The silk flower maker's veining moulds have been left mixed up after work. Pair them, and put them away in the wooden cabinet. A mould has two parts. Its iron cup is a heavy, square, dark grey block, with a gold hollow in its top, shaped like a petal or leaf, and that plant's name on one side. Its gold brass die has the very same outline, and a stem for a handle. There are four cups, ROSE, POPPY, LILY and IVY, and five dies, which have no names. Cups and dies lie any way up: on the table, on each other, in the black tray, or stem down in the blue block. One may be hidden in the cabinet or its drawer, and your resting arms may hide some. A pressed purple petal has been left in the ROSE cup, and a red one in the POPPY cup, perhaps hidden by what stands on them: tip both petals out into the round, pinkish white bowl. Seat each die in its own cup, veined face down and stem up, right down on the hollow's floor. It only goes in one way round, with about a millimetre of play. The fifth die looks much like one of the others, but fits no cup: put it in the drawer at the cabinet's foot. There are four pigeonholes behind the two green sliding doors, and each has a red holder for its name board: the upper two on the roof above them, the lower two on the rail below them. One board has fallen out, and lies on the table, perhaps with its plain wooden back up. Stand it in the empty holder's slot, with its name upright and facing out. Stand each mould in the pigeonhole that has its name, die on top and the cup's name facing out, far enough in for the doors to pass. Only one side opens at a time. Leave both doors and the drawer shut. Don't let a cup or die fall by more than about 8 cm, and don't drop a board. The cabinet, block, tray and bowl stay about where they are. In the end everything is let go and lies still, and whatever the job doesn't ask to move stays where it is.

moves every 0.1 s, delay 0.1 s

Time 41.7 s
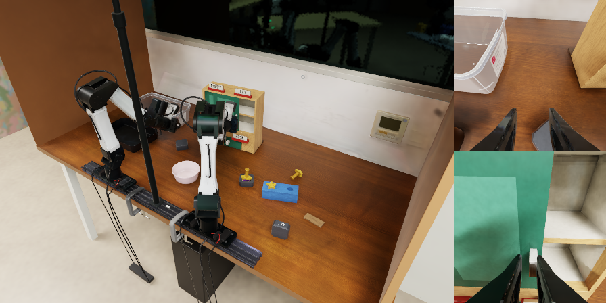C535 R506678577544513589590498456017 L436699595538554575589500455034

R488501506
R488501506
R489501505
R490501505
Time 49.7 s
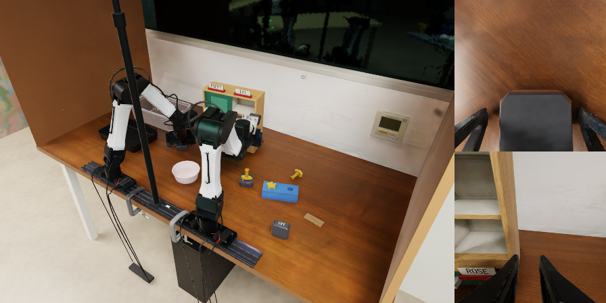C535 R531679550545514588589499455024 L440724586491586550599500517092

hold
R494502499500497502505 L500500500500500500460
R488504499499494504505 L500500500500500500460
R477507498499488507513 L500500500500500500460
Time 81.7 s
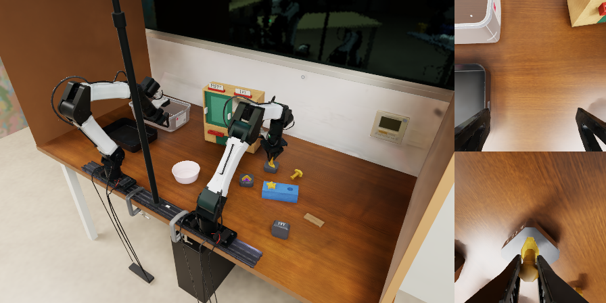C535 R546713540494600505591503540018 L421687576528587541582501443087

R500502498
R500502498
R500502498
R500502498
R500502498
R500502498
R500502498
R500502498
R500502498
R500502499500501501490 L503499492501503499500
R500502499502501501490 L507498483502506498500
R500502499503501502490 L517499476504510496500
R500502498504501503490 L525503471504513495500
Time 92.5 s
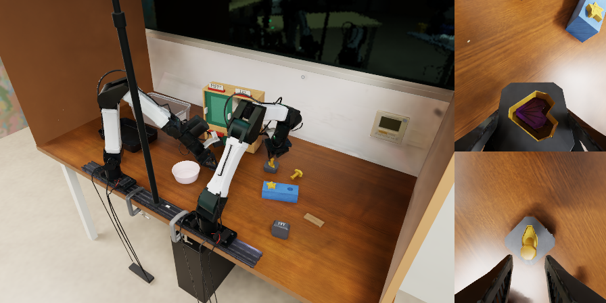C535 R548708537488597522592503538036 L484705520563578494529469410060

L473459505483482498490
L472464505483481498490
L472470503483481499490
L472474503483481500490
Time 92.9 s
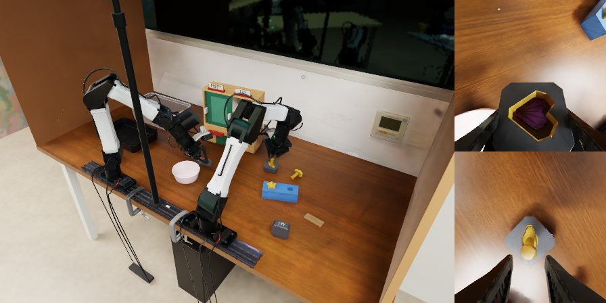C535 R548708537488597522592503538036 L472700521555583494550462422060

L473478502484480500490
L474482501484480501490
L476486500485479501490
L479490500486480500490
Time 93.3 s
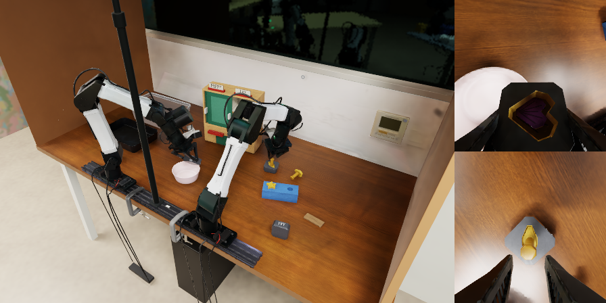C535 R548708537488597522592503538036 L460700522546588493569459440060

L487489500489485498490
L491491500491487498490
L494493499492488497490
L494494499492489497490
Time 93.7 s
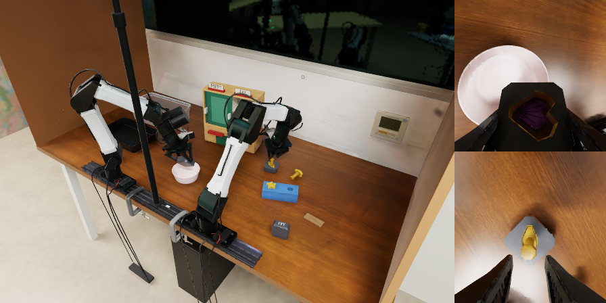C535 R548708537488597522592503538036 L454702522541591493580460456060

L496493499494492496490
L500491499493494496490
L502491499492495495490
L502490499490496495490
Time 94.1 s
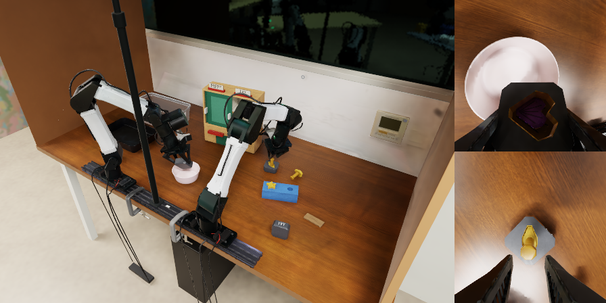C535 R548708537488597522592503538036 L452704522538592492585461465060

L503490499489498495490
L503490497488500495490
L504489496487501495490
L505488495487501495490
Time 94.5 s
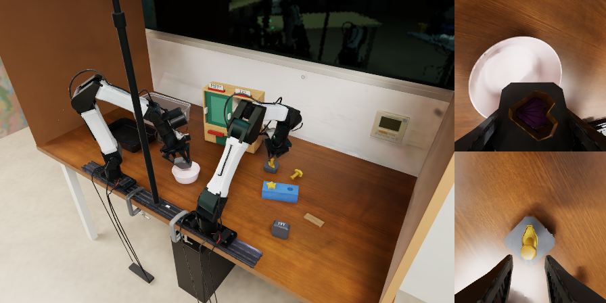C535 R548708537488597522592503538036 L451704522538591486587460472060

L507486495487502494490
L510483495486503493490
L512481496486503492490
L514478496486503491490
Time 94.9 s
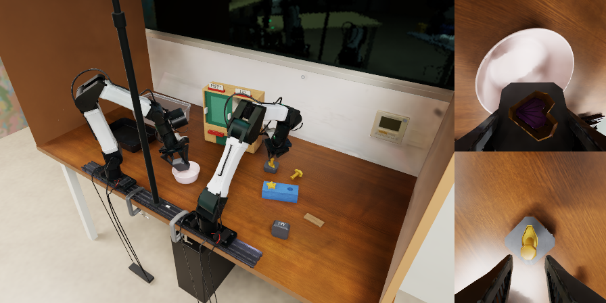C535 R548708537488597522592503538036 L449706522534591476590461479060

L514477496485503490490
L514477495484503490490
L513478495483503490490
L513477494482503490490
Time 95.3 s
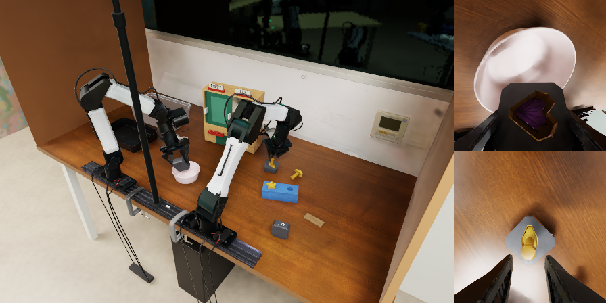C535 R548708537488597522592503538036 L449706522533588465590460485060

L513476494482503489490
L514476494481503489490
L514475494480503488490
L514475495480503488490
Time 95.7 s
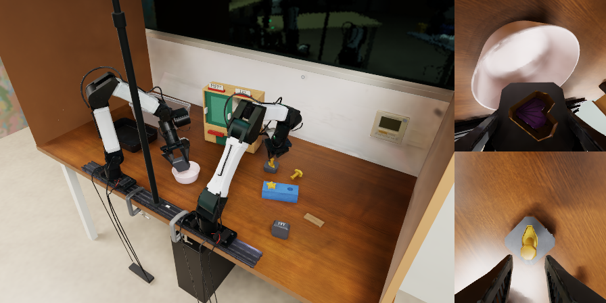C535 R548708537488597522592503538036 L449706522532582453591460492060

L513474494480502488490
L514474495480502487490
L514474495480501487490
L513474495480501487490
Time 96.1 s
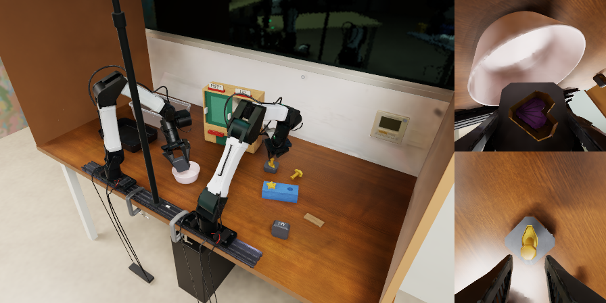C535 R548708537488597522592503538036 L449705522531575441592460498060

L513473496480500487490
L514473496480500487490
L514473497480499487490
L514474498482498487490
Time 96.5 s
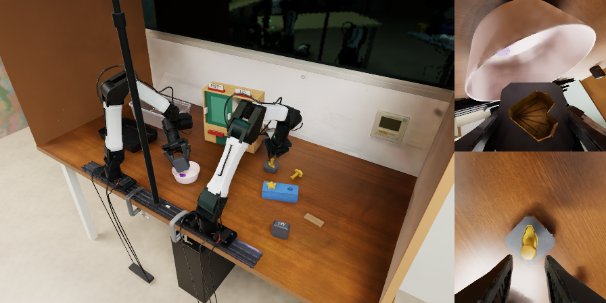C535 R548708537488597522592503538036 L449705521529565430593462504060

L514474498483497486490
L514474499485497487490
L514474499485497487490
L514475500485496487490
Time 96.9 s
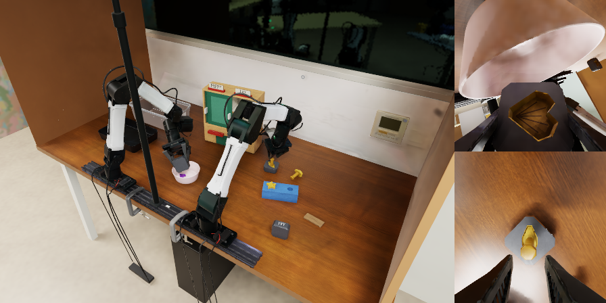C535 R548708537488597522592503538036 L449704521529558424593463507060

L514476500485496488490
L513476500485495488490
L514476501485495488490
L514476501488494488490
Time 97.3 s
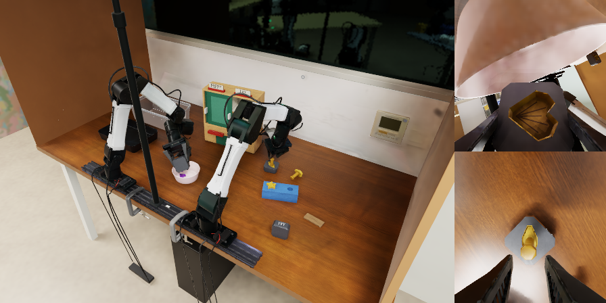C535 R548708537488597522592503538036 L449704521528551419593464509060

L514477502491494488490
L513477502492494488490
L513477502492494489490
L513478502492493490490
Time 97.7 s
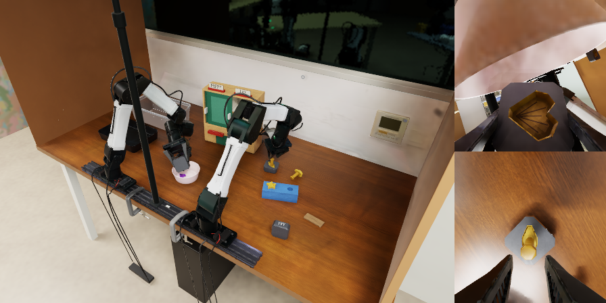C535 R548708537488597522592503538036 L449703521529548417592462510060

L512480501493494491490
L510483500494495492490
L508485500495496494490
L506488500496497495490
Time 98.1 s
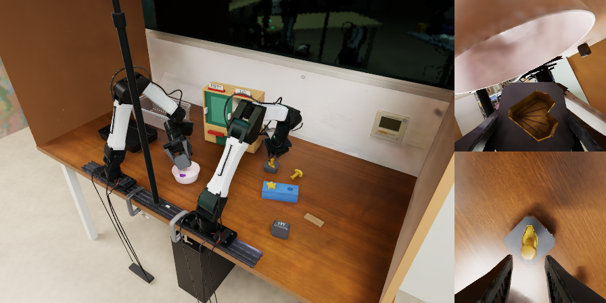C535 R548708537488597522592503538036 L451701521534543416590459515060

L504491500498498496490
L503494500
L501496500
L500498500
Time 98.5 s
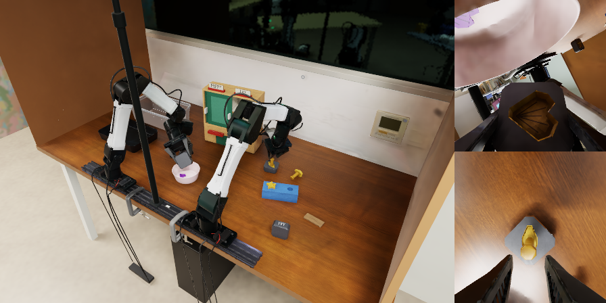C535 R548708537488597522592503538036 L453698521537539416588456518060

hold
hold
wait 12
R502498498500503500500 L503498504502499502490
R505496498500506499500 L506495509505498503490
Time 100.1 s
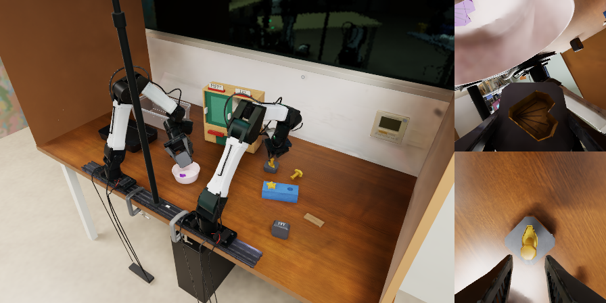C535 R548708537488597522592503538036 L453698521537540416588455518060

R508493496499512498509 L509491517509497505490
R512490493499518496509 L513489524513496506490
R517486491499523495511 L514489531517494508490
R519483489499526494507 L512491534519492511490
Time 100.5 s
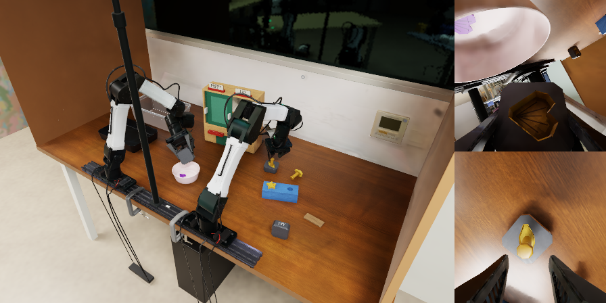C535 R550708537492597522596502527048 L456695527538551423589457515060

R520482486499528494510 L510493537521491513490
R521483484499529493507 L508495539522491513490
R521485483499530494510 L507497540523491513490
R521486482498530494508 L506497540524491513490
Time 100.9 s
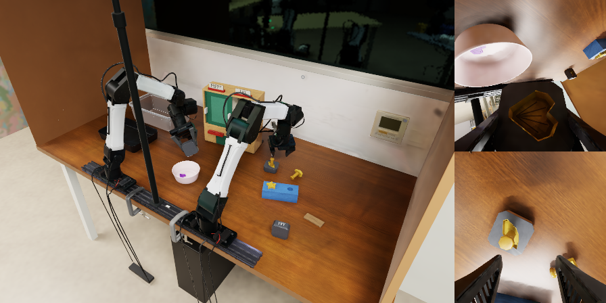C535 R555705536502598522600497505060 L458693536537567436592463513060

R521487483498530494511 L504498541525491513490
R521487484499530493507 L504497543525491513490
R522487485500530492509 L503498544526491513490
R523486485500530491507 L502498544527491513490
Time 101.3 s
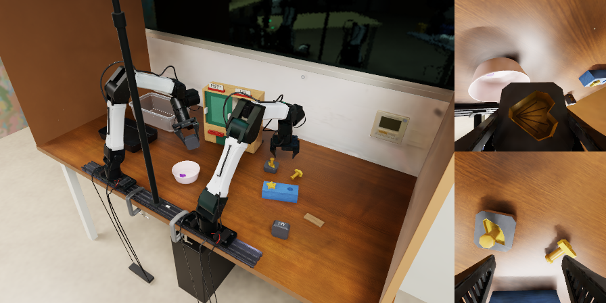C535 R560704533511598517598493479073 L459692547533583455594470514060

R521488485500530492500 L499501543527491514490
R521489486500530491500 L499502543528491514490
R521492489500530491500 L498503543528491514490
R520495490500530491500 L498504545529491514490
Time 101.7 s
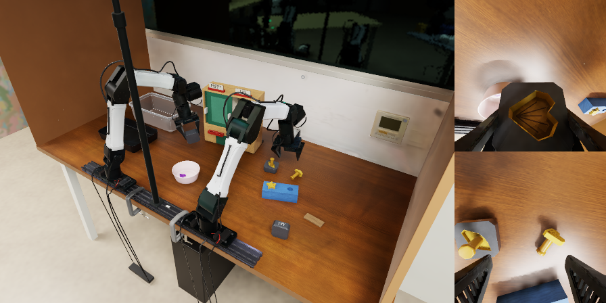C535 R564704530520597511588487455078 L459692557525594476596478516060

R519500492500530491500 L498505546530491514490
R519506494500529491500 L498505548531491514490
R516512495499527492500 L496507547532490515490
R514517495499524494500 L495508547532490516490
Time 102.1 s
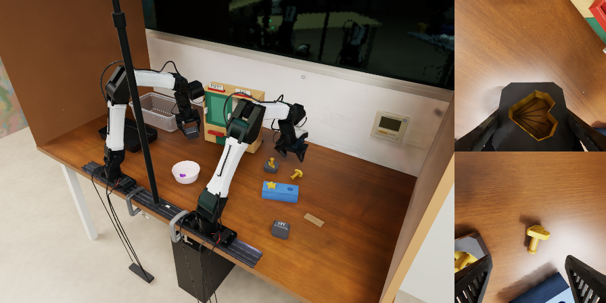C535 R569704527529596503572481433078 L458693566517598499597483518060

R511515497499520494500 L493510545532489517490
R509512500500516494500 L490512544532489518490
R506506501500510495500 L487513542533488518490
R504503502500506496500 L483515540533488519490
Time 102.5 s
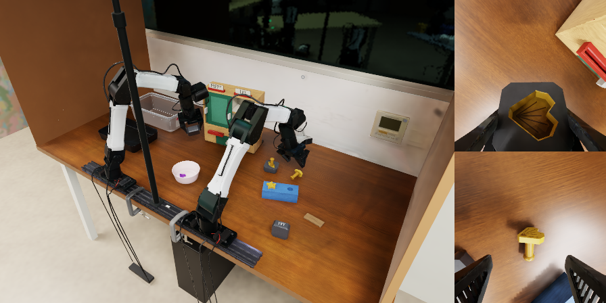C535 R571708526531595497558478421078 L458695574509597522597487522060

R504502501499504497500 L479518536533488521490
R503502502499502497500 L478518535534488521490
R503502502499502497500 L477517532535488521490
R502502501499501498500 L476515531536488521490
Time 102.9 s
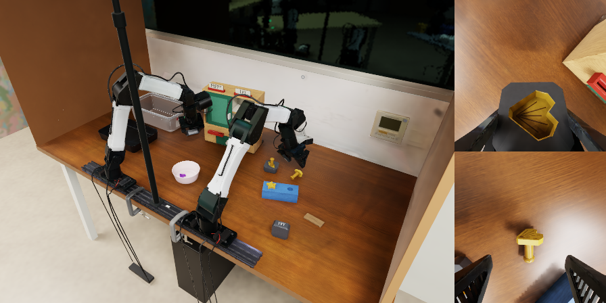C535 R572709526533594496555478420078 L456702580496591541596492528060

R502502501 L475514527537488521490
R502501501 L474513525538488521490
R502500501 L472514520539489521490
L473512517538490520490
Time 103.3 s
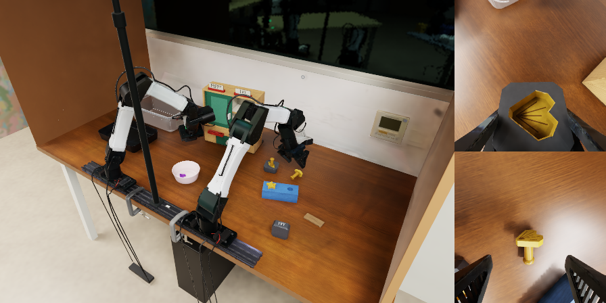C535 R572709526534594495554476419078 L451711582481580557594497535060

L476503515534492517490
L482498516530495514490
L487494516528497511490
L488495515525498511490
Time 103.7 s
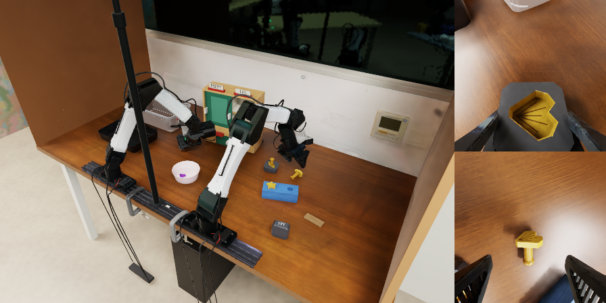C535 R572709526534594495554476419078 L447719582470569566591500542060

L487496512523499513490
L488495512522500513490
L490496512520500512490
L490499511518500512490
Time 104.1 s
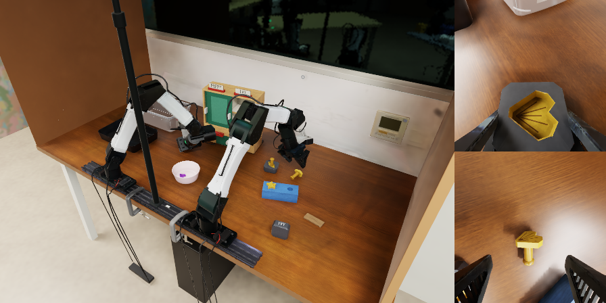C535 R572709526534594495554476419078 L446721583468565569590498543060

L490501510516500511490
L491503509515500510490
L491503508514500510490
L490503507513500510490
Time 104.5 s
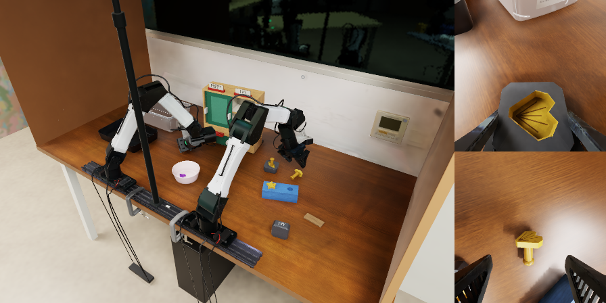C535 R572709526534594495554476419078 L446721584467561572590497543060

L490503506512501510490
L490503506511501510490
L490503505511501510490
L490503505510500510490
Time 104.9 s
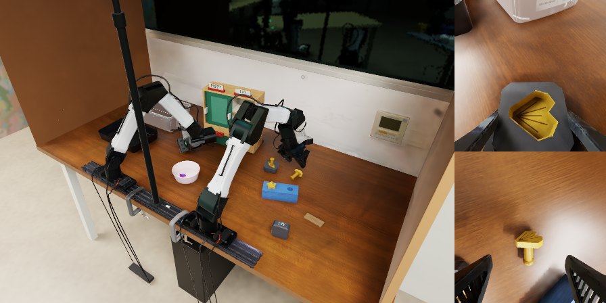C535 R572709526534594495554476419078 L446721585467559574590496543060

L490502504509500510490
L491501504507500507490
L494500503505500504490
L495499502503499503490
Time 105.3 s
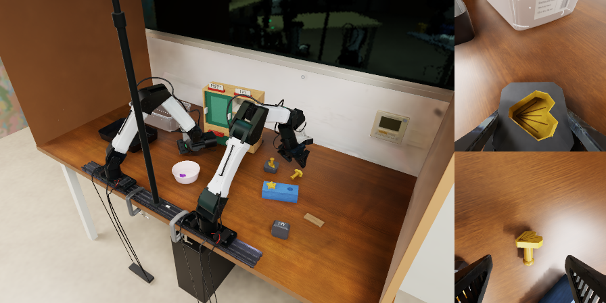C535 R572709526534594495554476419078 L445722585465552578591499542060

L496499501
L498499501
L499499501
hold
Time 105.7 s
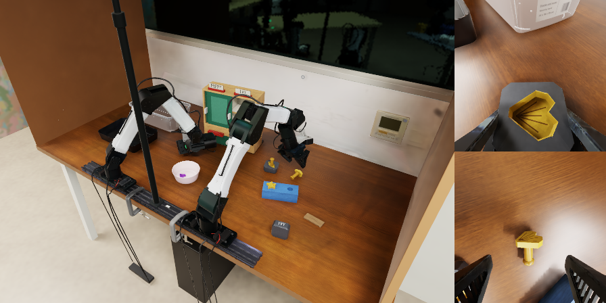C535 R572709526534594495554476419078 L444722585464550579591499542060

hold
hold
hold
hold
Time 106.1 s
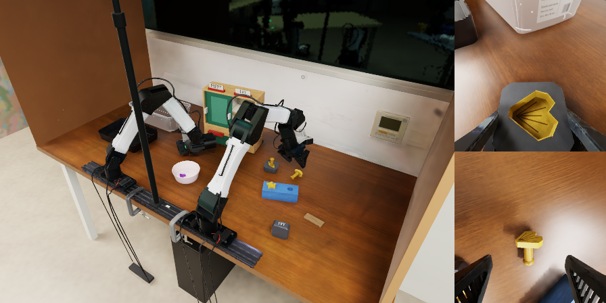C535 R572709526534594495554476419078 L444722586464549579591499542060

hold
R503509498 L501499501499500499522
R507518496500501500500 L500499501500500499522
R507526493 L501499501500500499519
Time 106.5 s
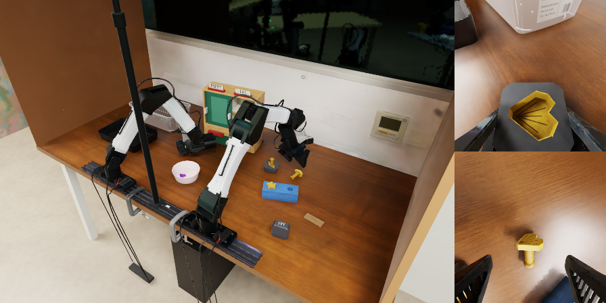C535 R573709527536593497554477419078 L444722586463549579590500543071

R503532490497501503500 L502499500
R503533486496501504500 L505496495
R503532484496501504500 L507494490
R502526483496501504500 L507494492
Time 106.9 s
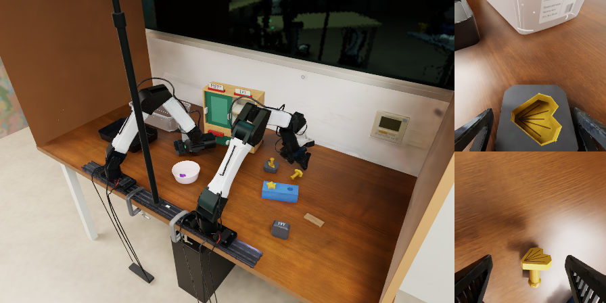C535 R576715529537593498553477418078 L442722586462549578590501543081

R498519484496501504500 L513492491501501496500
R497514485497500503500 L513491489500502497500
R497512486497500503500 L514491489500502497500
R496511486496501503500 L514491490501501496500
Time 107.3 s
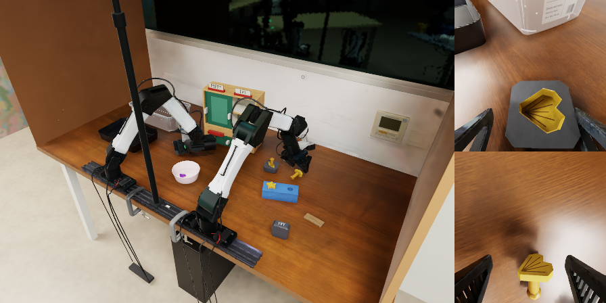C535 R577718529537593498553477419078 L443720583461549578590503543081

R497509486497501503500 L513492493501501495500
R497509486497501503500 L512493493501501495500
R497508487497501503500 L511493492500501496500
R499504492 L512491490500501497500
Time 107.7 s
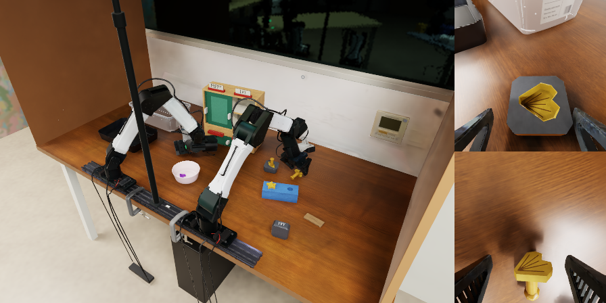C535 R576720526535594496553477419078 L444719581461549578590502543081

R498501497 L512492492501501496500
R498501499 L511494495501501496500
L509496496500501496500
L508496497500501497500
